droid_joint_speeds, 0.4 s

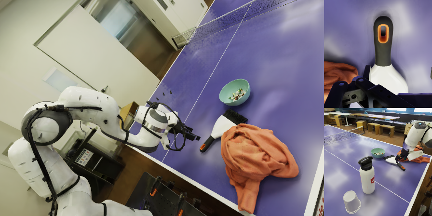R joints -15 25 8 -137 -80 168 93, 504 -13 97, 25 -17 -95, 43 90 -5, 88. Camera 249 -692 718, 30 84 -45, 50 -54 -68

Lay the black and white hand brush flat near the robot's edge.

[-0.08, 0.01, 0.02, 0.01, 0.16, 0.01, -0.21, 0.00]
